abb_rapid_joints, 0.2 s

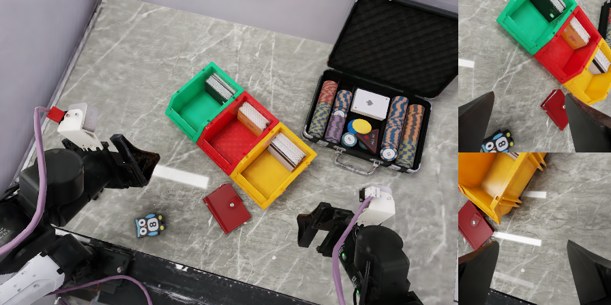R joints 27 51 34 -28 1 26, 225 -180 136, 67 29 -68, 13 -95 -28, 85. L joints -25 43 40 -32 -12 -39, 242 215 203, 83 -14 -54, 13 -89 43, 85. Camera 143 -4 766, 26 7 -96, 27 -96 0
T_ROB_R: MoveAbsJ [26.7,50.5,33.9,-27.9,1.2,25.7], vmax, fine, tool0;
T_ROB_R: g_MoveTo 84.6;
T_ROB_L: MoveAbsJ [-24.8,43.0,40.2,-31.8,-11.6,-38.7], vmax, fine, tool0;
T_ROB_L: g_MoveTo 84.6;

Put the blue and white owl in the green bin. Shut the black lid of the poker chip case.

T_ROB_R: MoveAbsJ [18.2,56.5,36.8,-18.9,-4.9,27.4], vmax, fine, tool0;
T_ROB_L: MoveAbsJ [-25.8,43.7,41.6,-36.2,-8.3,-31.1], vmax, fine, tool0;
